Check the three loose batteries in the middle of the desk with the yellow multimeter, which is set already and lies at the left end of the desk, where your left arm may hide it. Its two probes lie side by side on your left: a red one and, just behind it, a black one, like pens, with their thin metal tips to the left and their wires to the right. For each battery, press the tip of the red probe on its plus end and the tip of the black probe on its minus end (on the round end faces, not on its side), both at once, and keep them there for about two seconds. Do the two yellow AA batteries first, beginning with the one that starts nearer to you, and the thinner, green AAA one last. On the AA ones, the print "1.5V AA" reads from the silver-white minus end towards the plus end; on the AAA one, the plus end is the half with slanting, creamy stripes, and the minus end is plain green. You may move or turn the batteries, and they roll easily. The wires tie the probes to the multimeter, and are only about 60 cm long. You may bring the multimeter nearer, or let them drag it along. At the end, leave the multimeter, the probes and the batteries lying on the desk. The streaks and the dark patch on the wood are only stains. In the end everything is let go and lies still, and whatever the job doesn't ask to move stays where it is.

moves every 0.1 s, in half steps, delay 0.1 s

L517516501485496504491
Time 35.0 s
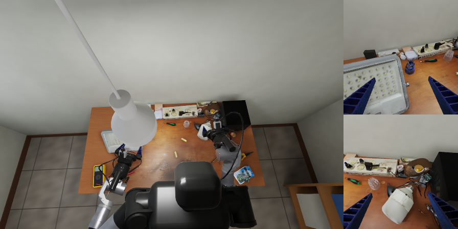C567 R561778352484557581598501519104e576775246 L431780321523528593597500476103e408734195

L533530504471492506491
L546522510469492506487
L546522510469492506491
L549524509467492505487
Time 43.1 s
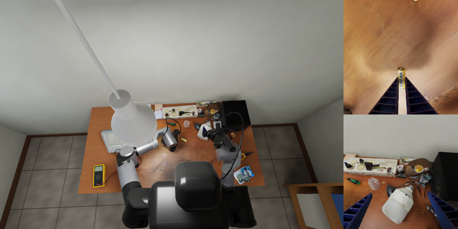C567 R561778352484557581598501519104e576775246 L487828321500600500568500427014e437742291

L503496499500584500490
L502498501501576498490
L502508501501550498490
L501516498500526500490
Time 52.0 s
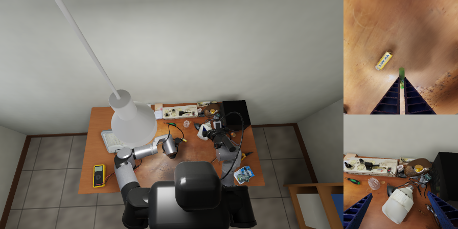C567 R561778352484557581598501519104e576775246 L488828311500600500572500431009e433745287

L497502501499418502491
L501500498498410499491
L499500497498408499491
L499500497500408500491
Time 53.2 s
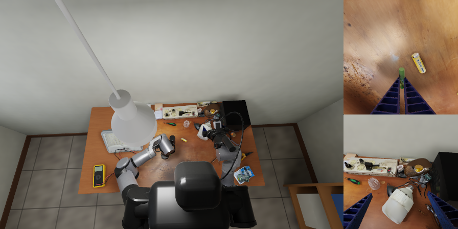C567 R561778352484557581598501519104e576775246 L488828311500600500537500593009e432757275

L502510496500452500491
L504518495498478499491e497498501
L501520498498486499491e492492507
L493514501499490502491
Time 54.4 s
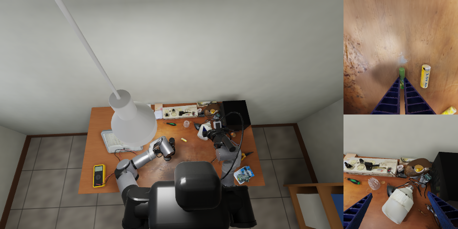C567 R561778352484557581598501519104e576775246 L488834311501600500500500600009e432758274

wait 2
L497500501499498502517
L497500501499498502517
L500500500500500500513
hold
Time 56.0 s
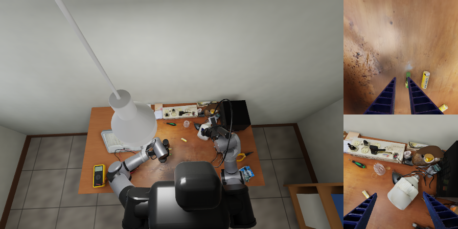C567 R556782349481577560595500530082e585767267 L479826306502600501495500600024e419753269

R484508497479490493495e550456554 L436484471499490497500
R488510497480490491490 L441482471500492496500
R486510496480490491490 L436482471502492496500
R486510496480490491494e540442551 L435484468502490496500
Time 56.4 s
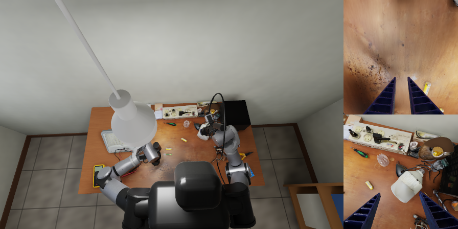C567 R553783349480585549593501536071e591760276 L467823301504600501489500599024e410748262

R496506500488494492500e533456533 L463490481499494497500
R491510500490494493490 L463492481499496497500
R483518494485490493490 L447488476502492496500
R477518492484488493495e500466533 L431486469501490498500
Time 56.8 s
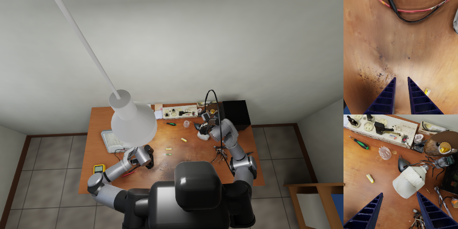C567 R551785348483591539591500540062e596752283 L457820296507600501484500599024e401742253

R476522491486486492491e506464529 L435490468502492496500
R478526495489484491491 L434496470502490496500
R473530492488484492494 L433498468499490497500
R468534492491484496494e494480519 L433502468499490497500
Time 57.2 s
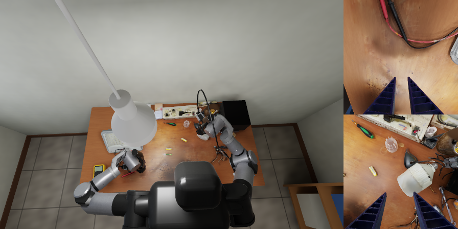C567 R545791346485595527586500551051e595747289 L443818289510599502477500597024e392727240

R465538491493482497494e501476518 L431506469501490498500
R473538492494482493500 L429510468501490498500
R467542491495480496494 L429512468499490497500
R460546491497478497495 L427512467499490497500
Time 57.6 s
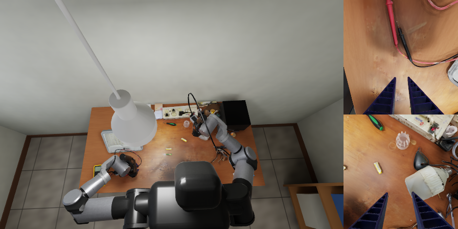C567 R538798344484597520578500562044e592745291 L430820283513599504471500596024e389714233

R459550488497478497500e486492511 L427512467501488498500
R475528493498488499500e499484513 L454508479500492500500e501476483
R480532495501486498494 L454510479500494500500e500482485
R466546493502480501494 L445510477502492496500
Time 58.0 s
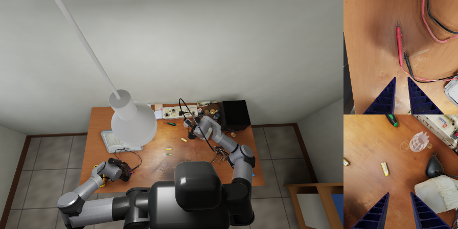C567 R532805343483597518571500571040e590745293 L421821278515599505466500594024e389706230

R458554485499478502500 L431512469501490498500
R474536490498486499500 L450508479500492500500
R479530493500490500494 L476504491
R478528495502488501494 L492500503
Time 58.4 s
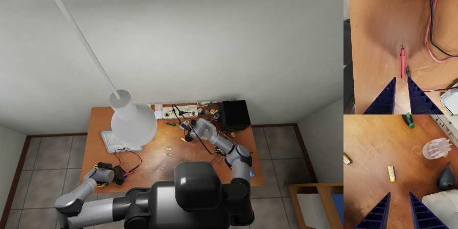C567 R525814341480597516561500579035e586747292 L412823274517598506462501592024e389702229

R480528491500488500500 L497500503
R483524494500490500500 L496500500
R485518495500494500500 L496500500
R488514497500496500500
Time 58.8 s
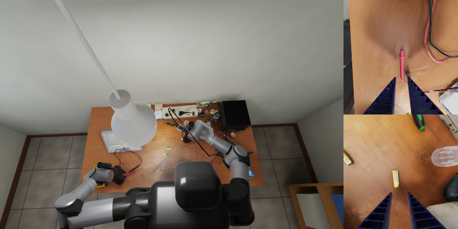C567 R522818340479597515555500583031e584748292 L411823274517598506461500592024e389702229

R490512498500494500500
R493512497
R491510496500496500500
R490510498
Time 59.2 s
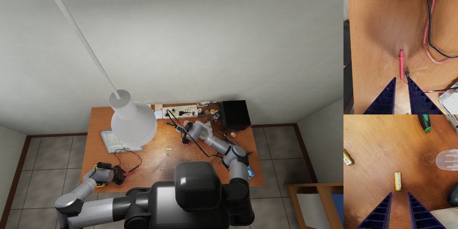C567 R520821340478597514553500585031e582749292 L411823274516598507461500592024e389702229

R492510499500496500500
R495506498
hold
hold
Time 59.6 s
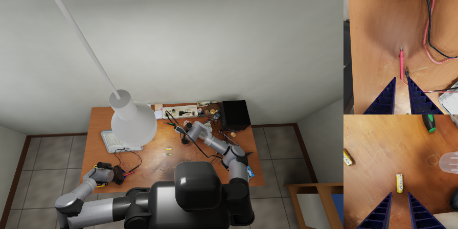C567 R519822339478597513551500586031e581750291 L411823274516598507461500592024e389703228

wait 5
R497518503 L496518498501502498500
R496534505 L495532496
R497538501 L496534494502498496500
R500532500 L496528498502500495500
R500524500 L497522497
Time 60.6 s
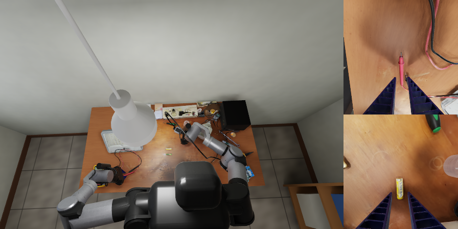C567 R517828340478596514551499586031e579751291 L410828274518598507463500593024e389709226

R503520499 L498518499
R501518498 L501514498
R501516498 L501514498
R503514499 L501512498
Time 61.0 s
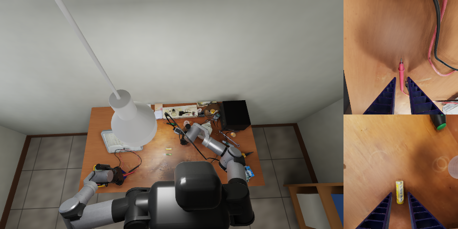C567 R517831340478596514551500586031e578752290 L410832273519598508462500593024e390713224

R503512499 L501510498
R503512499 L501510498
R501512498 L501512498
R503508499 L501508498
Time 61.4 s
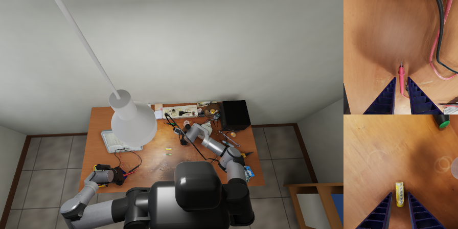C567 R517833340478596514551500586031e577752290 L409834273519598508462500593024e390715224

R503504499 L503504499
R503502499500498500470 L503502499500500500475
R501502498500498500470 L503502497500500500475
R503502499498500499483 L503502497500500500488
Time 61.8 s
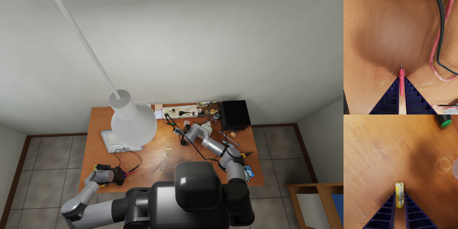C567 R517834340478596514550499586015e577753290 L409834273519598508462500593011e390716224

R503502499498500499488 L503502497500500500490
R503502499500500500488 L503502497501500498490
R503500499500500500488 L503502497501500498490
hold
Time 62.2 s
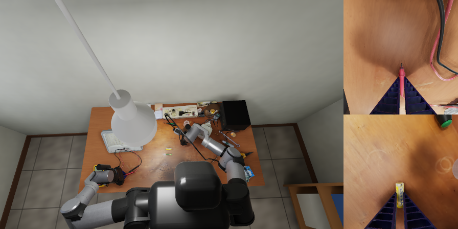C567 R517834340478596514550500587013e577753290 L409834273519598508463500593010e390716224

hold
hold
hold
R498480495500488500490 L501488498
R493460490500476500490 L503476499
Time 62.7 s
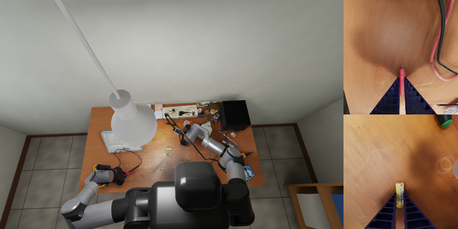C567 R517834339477597512549500587013e577752290 L409834273519598508462500593010e390715224

R472462474502474501490 L503468503
R456476456502478501490 L506470505
R464488459502486501490 L505480504
R460492458501488503490 L507482508500504500490
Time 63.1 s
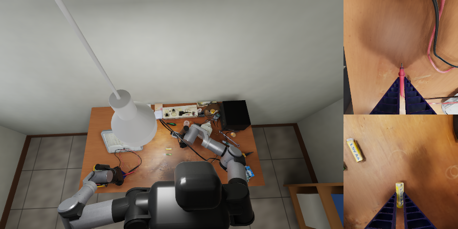C567 R513828333476597509535500594013e578752291 L410829273519598508462500593010e389710225

R455496449500488500490 L513480510
R449498439500486500490 L514478513500504500490
R468498464502492501490 L510488507
R468498464501492503490 L511488509500504500490
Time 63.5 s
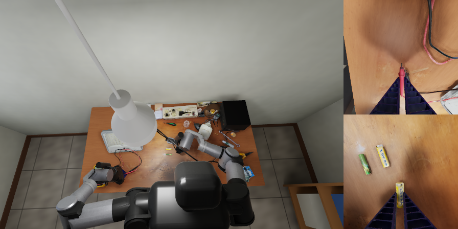C567 R505828323475597507527500596013e575754289 L412825275519598507464500593010e389706227

R460498453499490502490 L517484512
R449496439499486502490 L519480517500506500490
R450496442502486501490 L522480519500508500490
R450498440502486501490 L525478522502508501490
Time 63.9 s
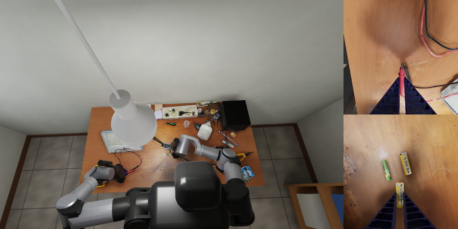C567 R498828314475597505521500598013e572755288 L415823277519598506466501594010e389705229

R452498441500486500490 L525480522503508499490
R456508447500484500490 L532478526501510498490
R460516453501480503490 L540474533500510500490
R477522474501480503490e487494505 L548472539502512501490
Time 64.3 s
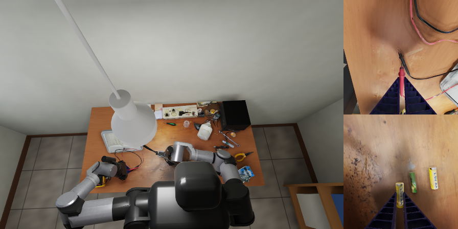C567 R489830301474597502509500600013e566757286 L421818282519598505472501596010e389706232

R489526491500484500490e493490510 L549474538503512499490
R498520505503492499490 L549476538501512498490
R497512503 L548478539501512498490
R494502499 L549478542503512499490
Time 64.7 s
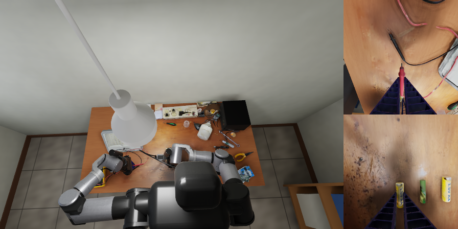C567 R488834300475597500502500600013e565757287 L429814289520598504478501598010e389710235

R496502498 L550478540503512499490
R496502498500498500515e500488513 L550482540501512498490
R496500498500498500515e500486515 L550486540500512500490
R500482504501498503512 L547490541502510501490
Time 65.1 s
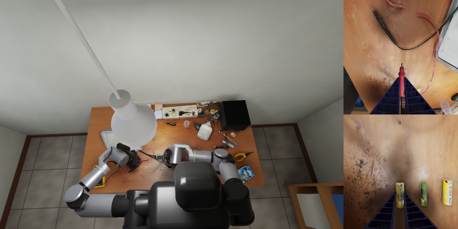C567 R488834300475597500501500600026e565755288 L440810297520598502487501599010e391721243

R497460507 L549490542503510499490
R498450514501502512500 L547494541501510498490
R495446522501502518500 L546496543500510500490
R497448531501504527500 L546498543500510500490
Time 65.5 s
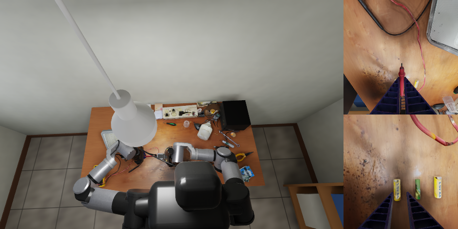C567 R488827302470595501502500600027e569754289 L448809304521598501493500600010e394728251

R492446538500504533500 L549496542502510501490
R497448540500504533500 L547498541502510501490
R494446541502506534500 L549498542501510498490
R496466523502504521500 L528498526501506498490
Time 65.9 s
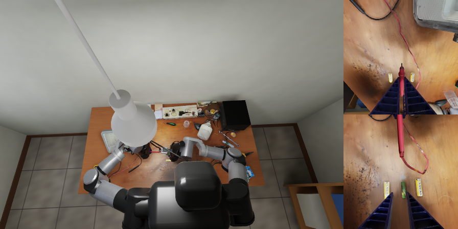C567 R487816311447585503506500600027e582753288 L460809313521598499501500600010e401735262

R495470520501502518500 L522498523500506500490
R493464521501502522500 L526500525499506502490
R498466528502504521500 L531496527502506501490
R494478513500502513500 L517498516
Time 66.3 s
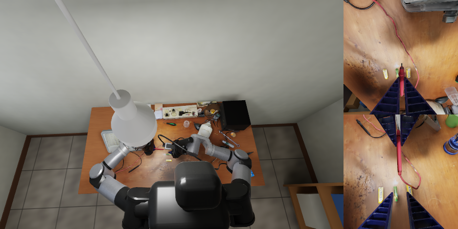C567 R487810316436577505507500600027e589753286 L465809317520598499505500600010e406738268

R495482511501502512500 L512498512501504498490
R495480511501500512500 L514500513
R497480512499500511500 L516498514
R495482511499502511500 L513498510500502500490
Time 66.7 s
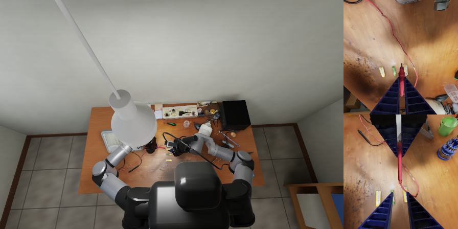C567 R487807317432573506508500600027e592753285 L467809319521598499507500600010e408739271

R498486510500502509500 L509498509
R497486507501500507500 L509498509500504500490
R494486508501500507500 L509498509
R494486508499502506500 L509498509
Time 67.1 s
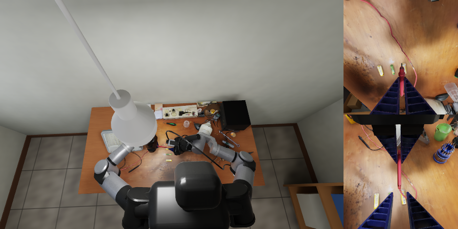C567 R487805319428569507509500600027e593753284 L469809321521598498509500600010e410739273

R497488507499502506500 L507500508
R497492503 L504500506
R497496501
R496494500
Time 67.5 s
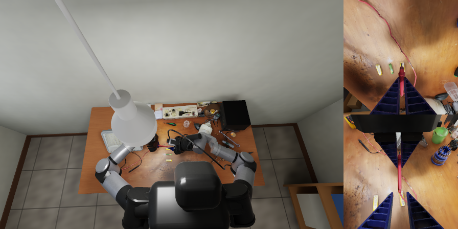C567 R487804320426567507510500600027e594753283 L470809322521598498509500600010e411739274

R496494500
R496494500
R498496499
R498498499
hold
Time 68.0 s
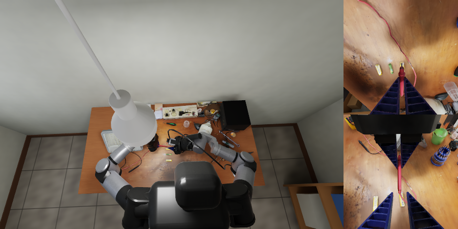C567 R487803321426567507510500600027e594753284 L470809322521598498509500600010e411739274

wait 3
R487512500
R477520503
R480518500
R486514502
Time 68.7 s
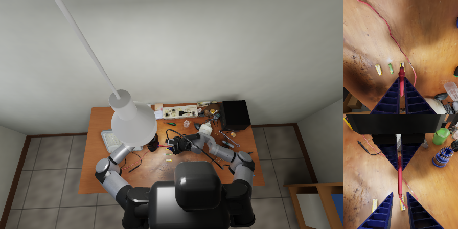C567 R484806321426567507510500600027e592754284 L470809322521598498509500600010e411739274

R486512502
R484512501
R488510501
R491508500
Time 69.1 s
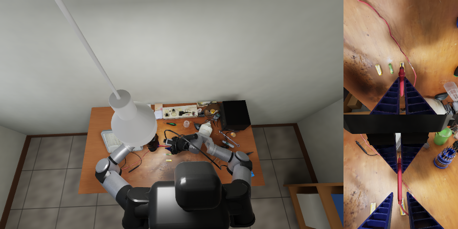C567 R481808321426567507510500600027e589755284 L470809322521598498509500600010e411739274

R490508502
R490508502
R491508500
R494504499
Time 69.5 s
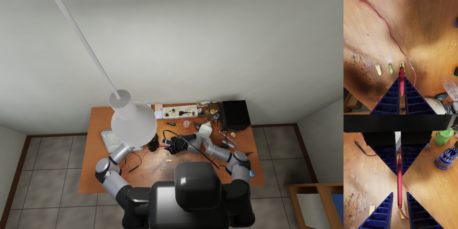C567 R479810321426567507510500600027e587755284 L470809322521598498509500600010e411739274

R496502500500502500473
R499500502500502500473
R498500499500500500486
R498500499500500500493
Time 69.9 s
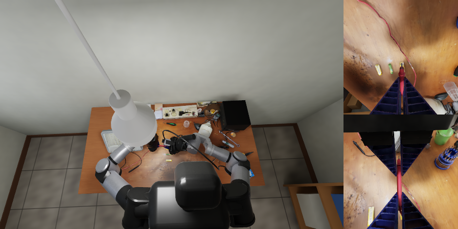C567 R479810322426567508511500599008e586756284 L470809322521598498509500600010e411739274

R501500498500500500493
R499500497500500500493
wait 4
L500500500500500500516
L500500500500500500516
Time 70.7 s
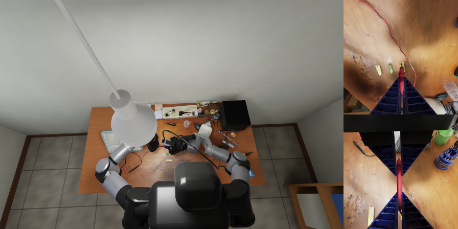C567 R479810321426567508511500599008e586756284 L470809322521598498509500600012e411739274

L500500500500500500513
hold
hold
hold
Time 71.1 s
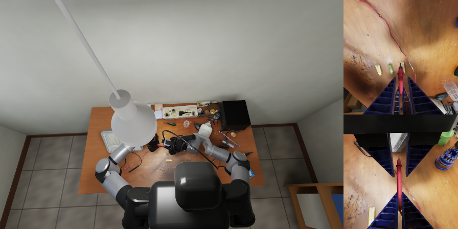C567 R479810321426567508511500599008e586756284 L470809322521598498509500600025e411739274

hold
L490486493500512500500
L480472486502522501500
L465476475503526503500
L463488461500530504500
L458500448500534504500
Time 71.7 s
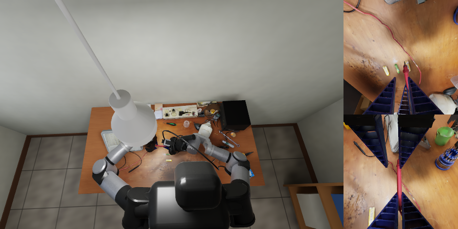C567 R479810321426567508511500599008e586756284 L465805317519598495528499596025e407736272

L457504441500536504500
L472504461498522504500
L474506462501522503500
L464508448503532503500
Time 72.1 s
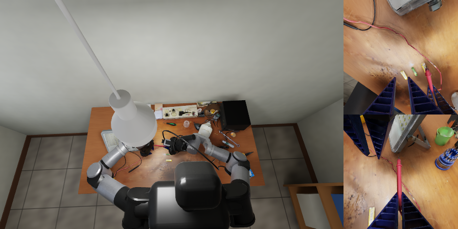C567 R479810321426567508511500599008e586756284 L458806309516598492547499588025e402733267

L472506461501522503500
L474504462501522503500
L465506451501534503500
L460510449500538504500
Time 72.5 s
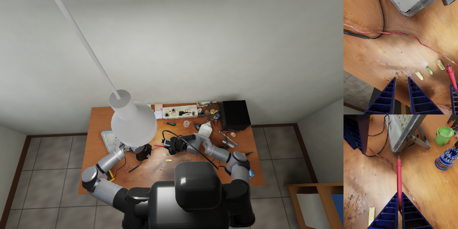C567 R479810321426567508511500599008e586756284 L452807299512599491565499576025e398729261

L464510457503536503500
L470510469503538503500
L473510477501538503500
L476510485501538503500
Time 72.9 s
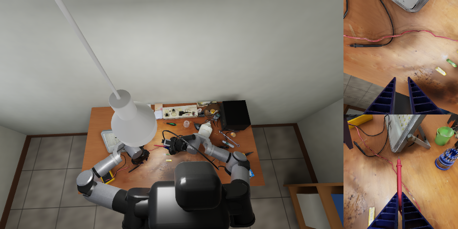C567 R479810321426567508511500599008e586756284 L446809293508599490584499555025e395726257

L476510489503538503500
L478510490503538503500
L476510489502536501500
L477512487502538501500
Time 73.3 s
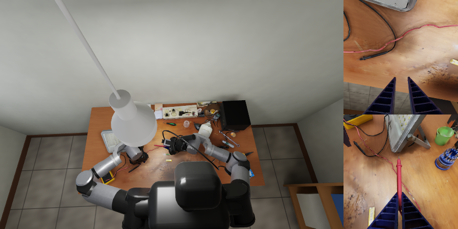C567 R479810321426567508511500599008e586756284 L442811292504599490596499529025e395725256

L476512489504538502500
L479510488502538501500
L477510487502536501500
L478510490504536502500
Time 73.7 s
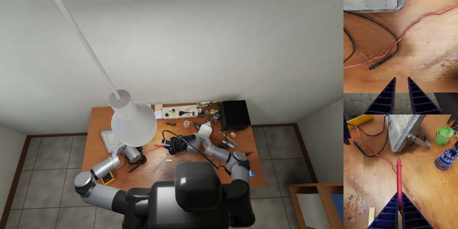C567 R479810321426567508511500599008e586756284 L437813290501600492600499501025e394723255

L479510488504538502500
L479510488502538501500
L477510487502538501500
L476510489502538501500
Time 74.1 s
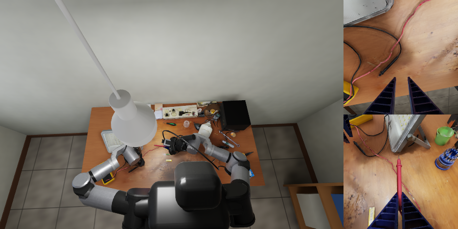C567 R479810321426567508511500599008e586756284 L434815289499600494597500477025e393721253

L479510488503538499500
L479512488503536499500
L478512486502536501500
L477510487500538500500
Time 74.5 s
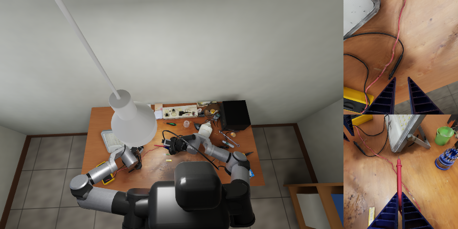C567 R479810321426567508511500599008e586756284 L429818287498600498585500448025e391718250

L477510487501538498500
L478510490503534499500
L481508489500528500500
L487506490500524500500
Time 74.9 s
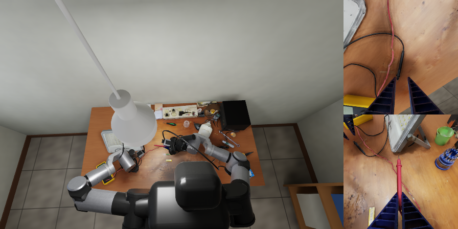C567 R479810321426567508511500599008e586756284 L426819286499600499571500429025e390715248

L490504493500512500500
L490504493500512500500
L489504495501518498500
L484506491500520500500
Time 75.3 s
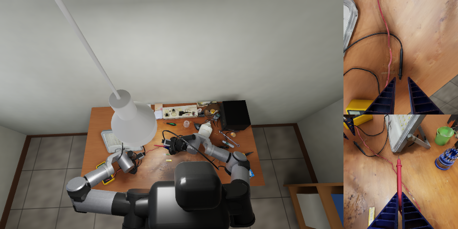C567 R479810321426567508511500599008e586756284 L424820285500600500561500421025e390713247

L484506493500516500500
L491502496500508500500
L495500498
L497500497
